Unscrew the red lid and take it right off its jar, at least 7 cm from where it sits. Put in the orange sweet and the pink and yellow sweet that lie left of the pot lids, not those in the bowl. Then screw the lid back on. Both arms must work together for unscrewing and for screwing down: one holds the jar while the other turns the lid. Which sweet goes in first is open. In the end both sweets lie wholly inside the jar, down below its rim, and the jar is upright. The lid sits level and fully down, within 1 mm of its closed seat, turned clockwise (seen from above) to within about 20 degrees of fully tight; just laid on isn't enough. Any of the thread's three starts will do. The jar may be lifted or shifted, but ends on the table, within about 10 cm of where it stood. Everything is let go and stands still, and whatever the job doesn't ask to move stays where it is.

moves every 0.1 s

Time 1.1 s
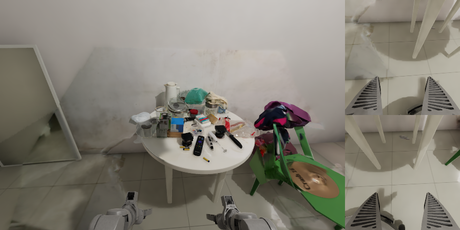C530 R562718348500586552600498502119e550611230 L453715354503586552600497499119e435612232 E500530

L501500501500501501500e500500501 E500503
L504502502500504504500e499500505
L507505505500509508500e497500511
L507507508500513512500e495500516
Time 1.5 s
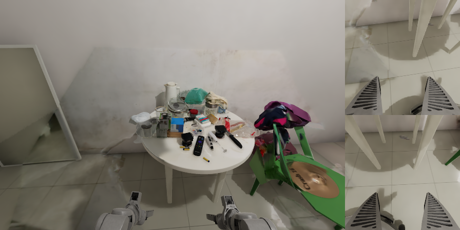C530 R562718348500586552600498502119e550611230 L456717354501586551599505490119e435612235 E500530

L508507511501517515500e494500521
L507507513501520519500e493499524
L504506515502523523500e493499527
L499504519504526527500e492497529
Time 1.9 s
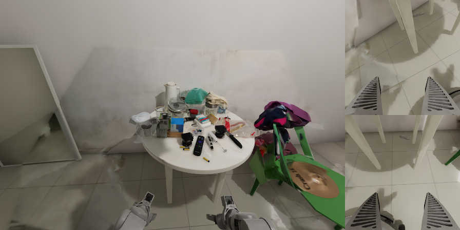C530 R562718348500586552600498502119e550611230 L460720358492584554586533461119e433611245 E500530

L495502521505529529500e491496530
L491498524506531532500e491495530
L490494526507532534500e492494530
L489492526508533535500e491493529
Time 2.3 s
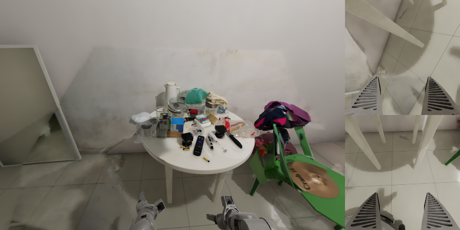C530 R562718348500586552600498502119e550611230 L459720365484572567536568436119e430610256 E500530

L488490526508535536500e490492527
L488489524508535537500e490491525
L489491519508535536500e490491524
L489493515508534535500e489490521
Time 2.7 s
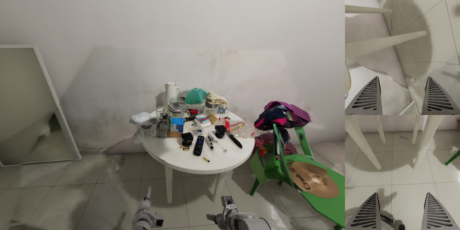C530 R562718348500586552600498502119e550611230 L458717372490555583464576445119e426606265 E500530

L486496511507533534500e489491518
L487499506506531532500e489491515
L484503500504528529500e489491513
L483505497503525526500e489492511
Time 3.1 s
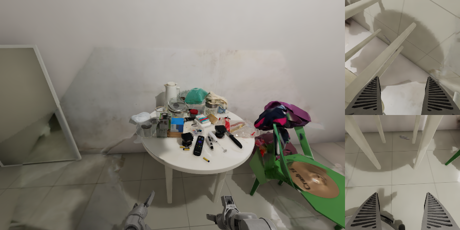C530 R562718348500586552600498502119e550611230 L455718371507548588417552478119e423603270 E500530

L482506496503521522500e491493509
L483507495502517518500e493494507
L487505496501513513500e493495506
L490502499500507508500e495496504
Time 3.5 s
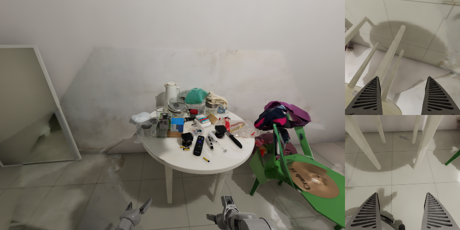C530 R562718348500586552600498502119e550611230 L449721369516549586405532499119e420602273 E500530

L495500501500503503500e497498502
L499499502
hold
hold
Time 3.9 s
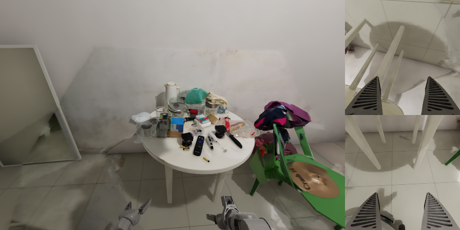C530 R562718348500586552600498502119e550611230 L449721369516549586405531501119e419601273 E500530

hold
L503499503500501500500e500499503
L515497509500506500500e499495509
L531494516498513499500e497490518
L541490521497519499500e494483527
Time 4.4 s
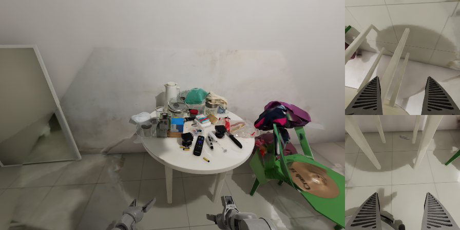C530 R562718348500586552600498502119e550611230 L458720372528551581406532513119e419598278 E500530

L545485523496523499500e493477533
L543483519495526499500e493471537
L535480512493527499500e492465539
L521478504490526501500e489459538
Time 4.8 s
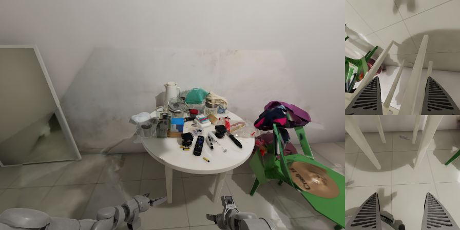C530 R562718348500586552600498502119e550611230 L475716373556558559417536543119e416586292 E500530

L505474497488524502500e487453536
L490469489486522502500e487450532
L477463485485518502500e487448528
L469458483484514501500e487448522
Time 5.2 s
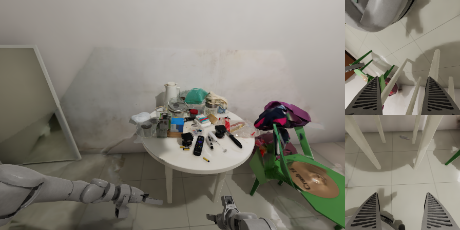C530 R562718348500586552600498502119e550611230 L472708364567568528431544557119e411570303 E500530

L465453482484510501500e487451516
L464453481484506501500e487454511
L468454483486503500500e489460507
L474458487489501499500e491467504
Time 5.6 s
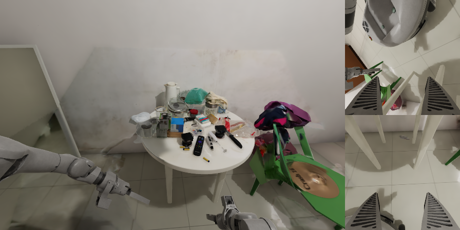C530 R562718348500586552600498502119e550611230 L457689352568573502436558551119e406551308 E500530

L482466491492500499500e493475502
L490478496495500499500e496485501
L497490499e499494500
L498498500
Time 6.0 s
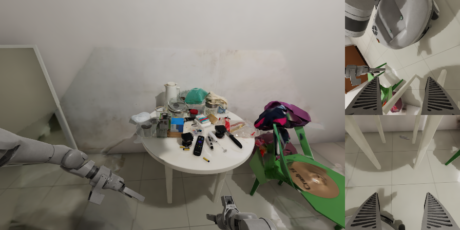C530 R562718348500586552600498502119e550611230 L453682350569572497437562547119e405545309 E500530

hold
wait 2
L506498499500503501500e502497502
L524491494500510501500e509490508
L546482486501521503500e521480517
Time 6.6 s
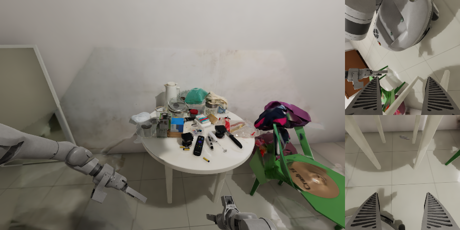C530 R562718348500586552600498502119e550611230 L459680348567573490441561553119e408542311 E500530

L556474478502532507500e533468523
L553467476504540511500e543457525
L536464477508546517500e552447522
L513462486512549523500e559438515
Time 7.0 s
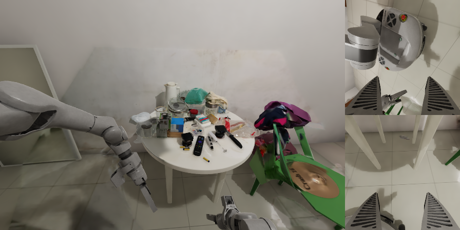C530 R562718348500586552600498502119e550611230 L474669338537586465471547583119e425525319 E500530

L491458504517550528500e564433506
L472451526522550532500e567431494
L463440546525548534500e568433483
L464429561527544534500e565440473
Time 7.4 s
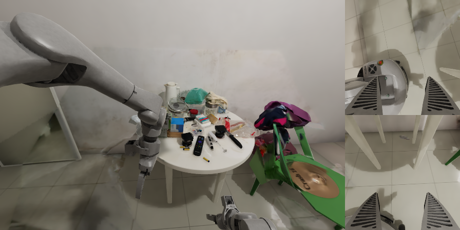C530 R562718348500586552600498502119e550611230 L462648352475596490522515596119e450500316 E500530

L471421567527540533500e560450467
L482420563525534529500e553460465
L492427552521528524500e543470467
L498441538516521518500e532480473
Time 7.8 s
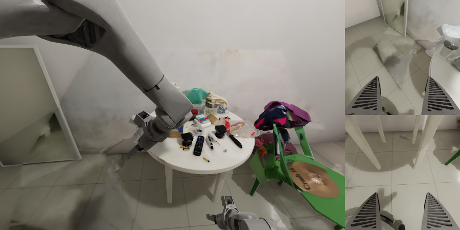C530 R562718348500586552600498502119e550611230 L456617376449577538560501580119e469485304 E500530

L499463521510512511500e519489482
L499484509504505505500e508496492
L499497502
hold
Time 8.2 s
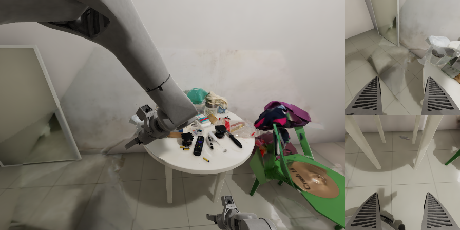C530 R562718348500586552600498502119e551611229 L456610380447570547566500575119e473483300 E500530

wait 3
R496496501501500502500e502500496
R483485502505498508500e506499486
R467468502510496515500e512496472
R455448499514495520500e517493459
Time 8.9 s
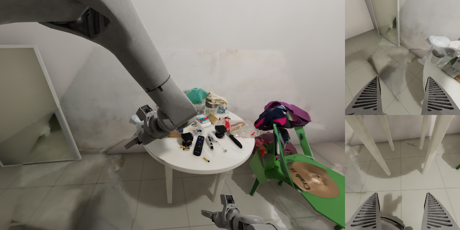C530 R551708350485579560599514506119e554610222 L456611380447570547566500575119e473483300 E500530

R445424495517493524500e521488451
R438401487519490527500e524482446
R436383477521487527500e525477445
R436372467521486527500e525473447
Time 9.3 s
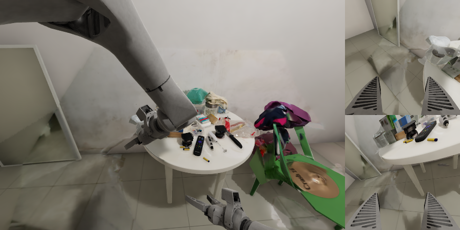C530 R524664346449546573584546530119e562604203 L456611380447570547566500575119e473483300 E500530

R442372460518487525500e523471454
R453383458515488522500e520472462
R467407463512490517500e515477471
R482444475507494510500e509485482
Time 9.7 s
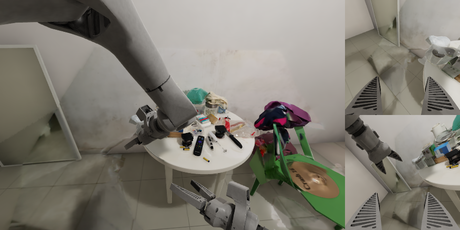C530 R506621332430513570562559552119e569595190 L456611380447570547566500575119e473483300 E500530

R493478488502498504500e504493492
R499495496
R500498499
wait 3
B505499497
B510499494
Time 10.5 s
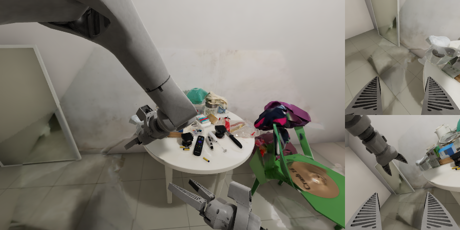C530 R505617330429511569561560553119e570593188 L456611380447570547566500575119e473483301 E500530

B515498492
B518498491
B520497491
B521497490
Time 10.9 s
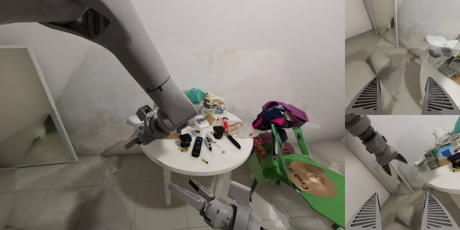C530 R507612328428511569560560553119e573588186 L458606378446570546565500576119e475478298 E500530

B521496490
B521496490
B522496490
B522496491
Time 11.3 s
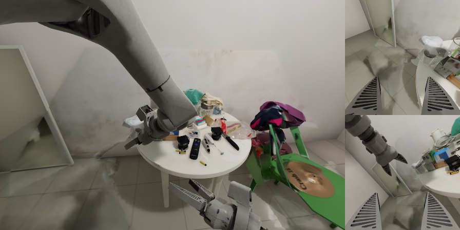C529 R507612331429511569560560553119e573588189 L459606381446570547566500575119e476478301 E500530

B522496491
B522495491
B521495490
B521495490
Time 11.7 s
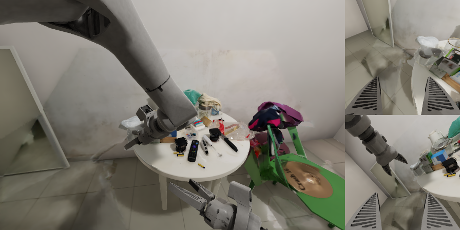C530 R507615331428511569560560553119e573591189 L458609381446570546566500576119e475481301 E500530

B521495490
B521496490
B522496490
B522496491
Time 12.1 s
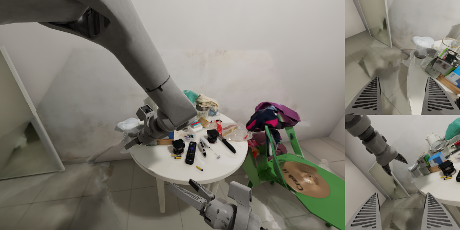C530 R505620329428511569560560553119e571595187 L457613379446570546566500575119e474485299 E500530

B522496491
B522496491
B521495490
B521495490
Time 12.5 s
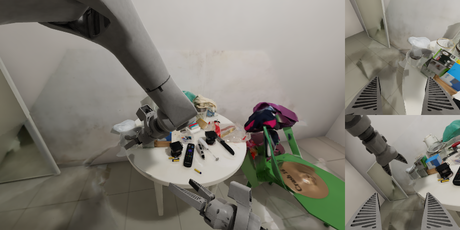C530 R507615330428511569560560553119e573590188 L458608379446570546566500575119e476480300 E500530

B521495490
B521496490
B522496490
B522496491
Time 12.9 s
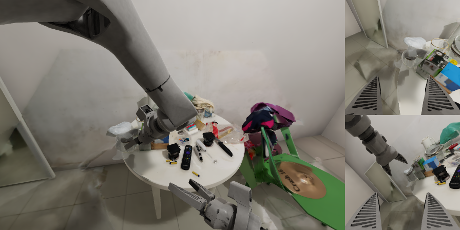C530 R507614326429511569560560553119e572590184 L458608376447570547566500575119e475480296 E500530

B522496491
B522496490
B522496490
B522496490
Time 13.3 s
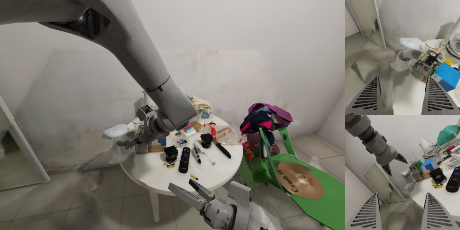C530 R506613331429511569560560553119e572589189 L457607381446570547566500575119e475479301 E500530

B522495491
B522495491
B521495491
B521496490
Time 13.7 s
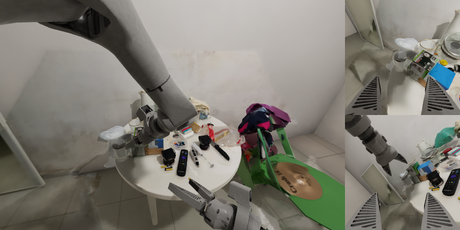C529 R506613331427511568559560554119e574589190 L456607379446570546564500576119e474479300 E500530

B521496490
B521496490
B522496490
B522496490
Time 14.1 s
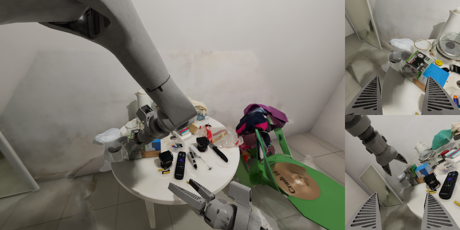C530 R507614331429511569560560553119e572589189 L458607380446570547566500575119e475479301 E500530

B522496491
B522496491
B522496491
B522496490
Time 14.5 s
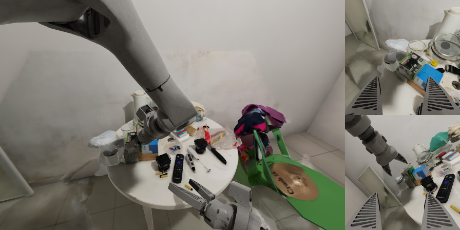C530 R507618326428511569560560553119e573593184 L458611376446570546565500576119e476483296 E500530

B522495490
B522495490
B522495490
B522496491
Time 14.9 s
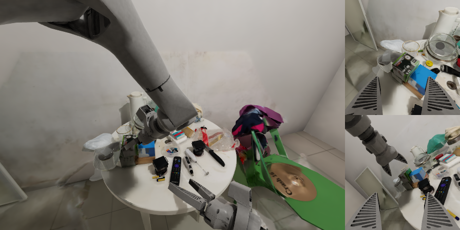C531 R506617328428511569560560553119e573593186 L457611377446570546565500576119e475483298 E500530

B522496491
B522496490
B522496490
B521496490
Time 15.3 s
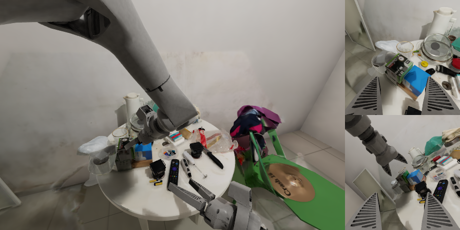C529 R507616332428511568560560554119e574591190 L457609381446570546565500576119e475481301 E500530

B521496490
B521496491
B522496491
B522496490
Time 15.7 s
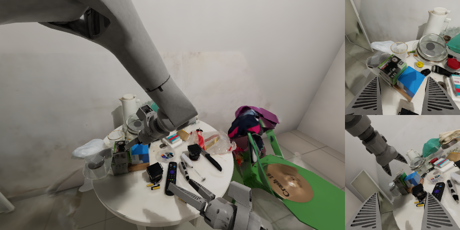C529 R509616331429511570561560552119e573592188 L461609381447570547567500575119e477482302 E500530

B522496490
B522496490
B522496491
B522496491
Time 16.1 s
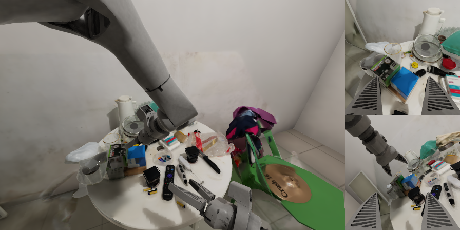C530 R508617329429511570561560553119e573593186 L460610379447570547566500575119e476483299 E500530

B522496491
B522496490
B522496490
B522496490
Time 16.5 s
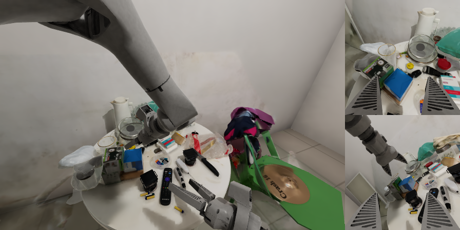C531 R508617331429511569561560553119e573593188 L460611381447570547566500575119e476483301 E500530

B522496490
B522496491
B522496490
B522496490
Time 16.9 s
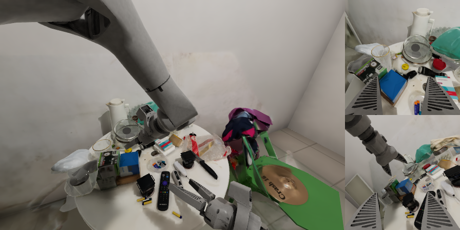C529 R507613332429511569560560553119e573589190 L459607382446570547566500575119e476479302 E500530

B522496490
B522496491
B522496491
B522496491
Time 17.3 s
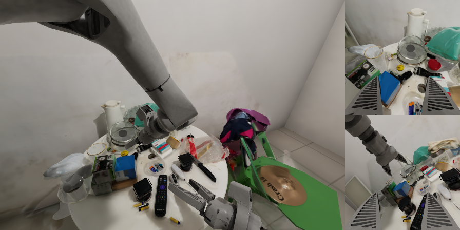C530 R508614330428511568560560554119e575590189 L459608379446570546565500576119e477480300 E500530

B522496490
B522496490
B522496490
B522496490
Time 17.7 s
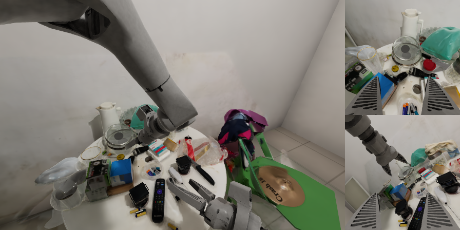C529 R505616332429511570561560552119e569591189 L457609382447570547567500574119e473481302 E500530

B522496491
B522496491
B522496491
B522496490
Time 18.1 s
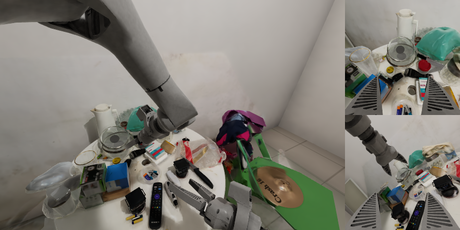C530 R508615330428511569560560553119e575591188 L459609379446570546565500576119e476481300 E500530

B522496490
B522496490
B522496490
B522496491
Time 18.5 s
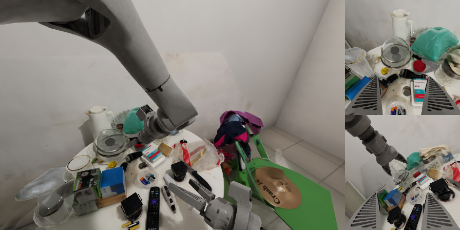C530 R508615330428511569560560553119e574591188 L459608380446570546566500575119e476481300 E500530

B522496491
B522496490
B522496490
B522496490
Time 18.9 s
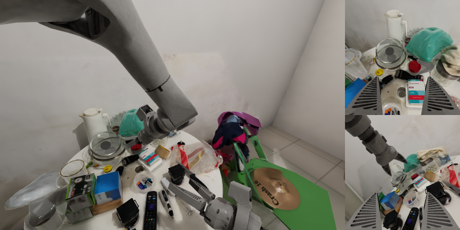C530 R505618330428511569560560553119e571594188 L456612379446570546566500575119e474484300 E500530

B522496490
B522496490
B522496491
B522496491
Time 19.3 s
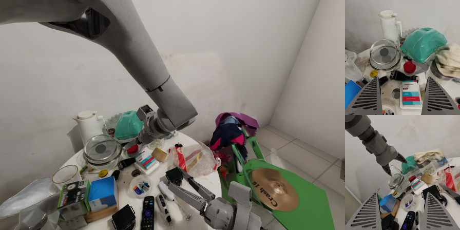C530 R510619328428511568560560553119e577595186 L461613377446570546565500576119e479485297 E500530

B522496491
B522496490
B518497493
B513497496
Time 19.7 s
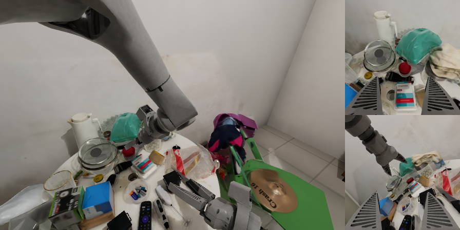C530 R508619334429511569560560553119e574594192 L459612384446570547566500575119e476484304 E500530

B508498498
hold
hold
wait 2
L496508506e498507506
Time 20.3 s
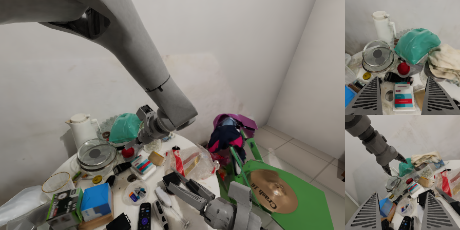C530 R504612328428511568560560554119e571588186 L454606377446570546565500576119e472480299 E500530

L485530518502501501500e495526521
L471555527504503502500e492549535
L463572524503504503500e490564538
L466571515502505504500e490564531
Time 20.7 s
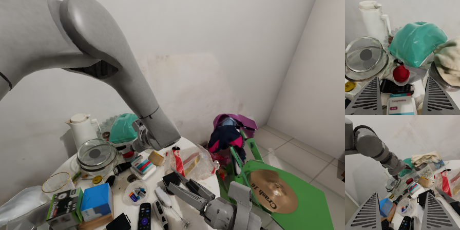C530 R504612328428511568560560554119e571588186 L443626388446565553570499572119e469496309 E500530

L477552505501504503500e492547519
L490526498e496522508
L497507499
hold
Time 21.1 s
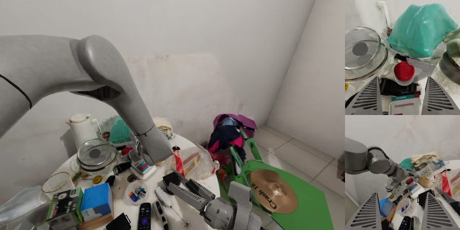C530 R504612328428511568560560554119e571588186 L439636389446564555571500570119e468507313 E500530

L499498502
L499498502
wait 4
L497503504500500500494
L495507507500500500494
L494511506499500500488
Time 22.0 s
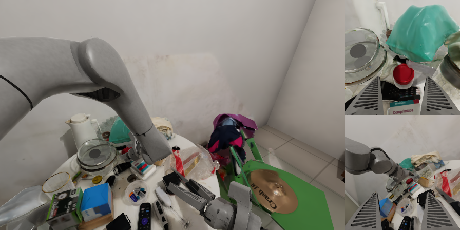C530 R504612328428511568560560554119e571588186 L437637391446564555571500570110e467508314 E500530

L494512506499500500488
L494511506499500500488
L495512506499500499488
L495512506499500499490
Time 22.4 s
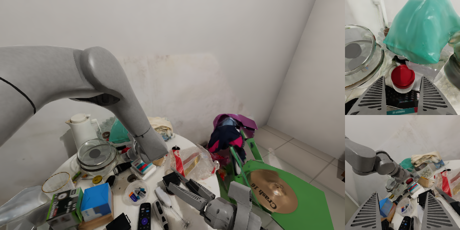C530 R504612328428511568560560554119e571588186 L434641395446564555571500570090e466511315 E500530

L494512506
L494511506
L494511506
L495511505
